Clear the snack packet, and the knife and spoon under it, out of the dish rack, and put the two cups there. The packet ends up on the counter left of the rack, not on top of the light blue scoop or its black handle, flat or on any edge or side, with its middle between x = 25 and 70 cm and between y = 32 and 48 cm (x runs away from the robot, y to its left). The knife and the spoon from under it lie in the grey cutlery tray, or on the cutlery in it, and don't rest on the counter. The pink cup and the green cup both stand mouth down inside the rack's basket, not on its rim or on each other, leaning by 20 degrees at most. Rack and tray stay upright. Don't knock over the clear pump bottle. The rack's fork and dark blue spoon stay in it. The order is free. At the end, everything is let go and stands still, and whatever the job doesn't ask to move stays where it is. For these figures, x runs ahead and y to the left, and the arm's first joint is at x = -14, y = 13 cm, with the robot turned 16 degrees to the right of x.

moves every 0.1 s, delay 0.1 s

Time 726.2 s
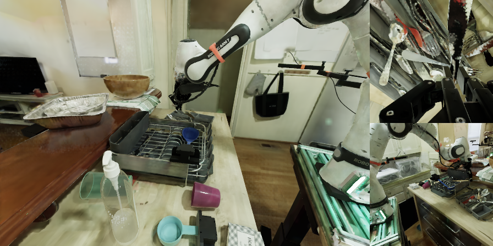C526 R493579454489597524416504446012e595472382

R520516563498484502490
R518522564499484503490
R516529562501484503490
R513532559502484505490e502532535
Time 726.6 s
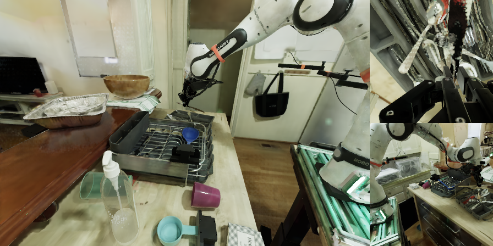C526 R504582473487597519426503433012e599476392

R506537545502487505490
R500539532502490505490
R493537517502494504490
R488533507502497504490
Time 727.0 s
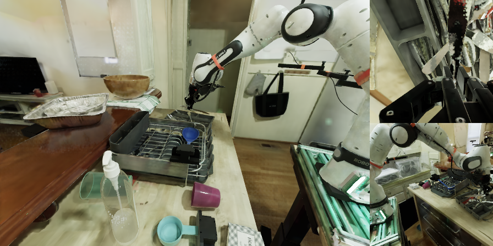C526 R510593487484597517434502425012e600483401

R487525503502499504490
R488519502502499504490
R490514502502500503490
R491513503502500503490
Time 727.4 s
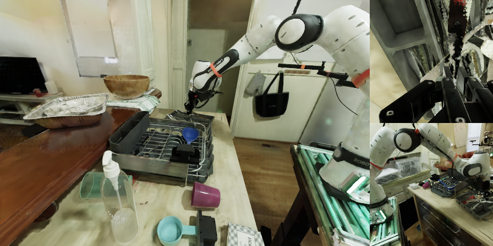C526 R509602488483597517436502423012e598489404

R491508503502500503490
R491505503502500503490
R492502502502500503490
R492500502502500503490
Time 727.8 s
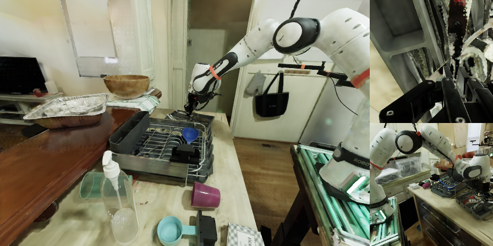C526 R509605488483597516436502423012e598491404

R492499502502500503490
R492499502502500503490
R494500501502500503520
R496501500501500502520
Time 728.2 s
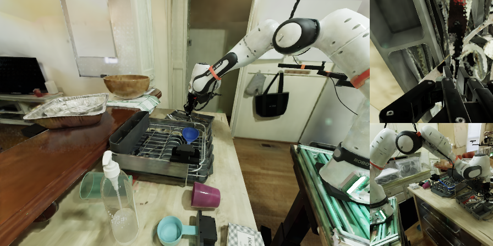C526 R508604488481597518436502423012e598491404

R498501499500500501519
R500501499500500500511
hold
hold
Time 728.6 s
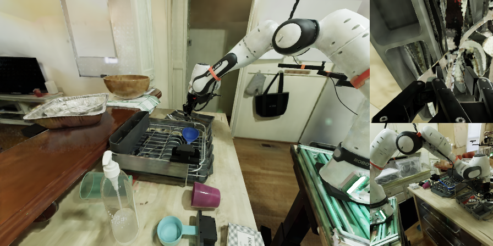C526 R506604488480596518436501423032e597491404

R502501499
R502501499
hold
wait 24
R498480497499501501480
